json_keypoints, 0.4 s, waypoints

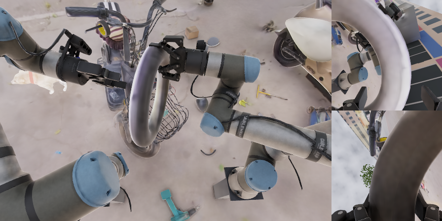R 323 39 1057, 28 96 -4, -35 6 -94, 68. L 219 121 1060, -23 -96 -15, -41 -4 91, 88. Camera -113 4 1463, 50 0 -87, -4 -100 -2
{"right": {"points": [289.2, -76.2, 1061.5, 338.1, 36.1, 1098.1, 307.7, 41.7, 1015.7]}, "left": {"points": [246.5, 236.0, 1077.7, 196.9, 118.3, 1109.3, 240.6, 122.8, 1011.1]}}

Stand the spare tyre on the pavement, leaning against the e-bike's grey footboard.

{"right": {"points": [289.1, -76.2, 1061.8, 331.3, 37.4, 1080.2, 314.2, 40.5, 1033.9]}, "left": {"points": [236.8, 177.1, 1054.7, 184.0, 68.4, 1106.6, 223.1, 55.2, 1007.2]}}
